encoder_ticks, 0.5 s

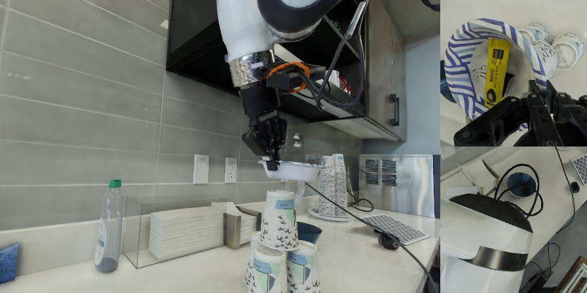R joints 9 -1 19 -104 -23 93 30, 501 143 292, 1 -42 -91, -3 90 -42, 12. Camera 232 524 283, 76 -65 8, -65 -76 6
2145,2036,2261,859,1783,3103,2391,12

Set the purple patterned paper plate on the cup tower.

2157,2092,2270,895,1765,3096,2429,0
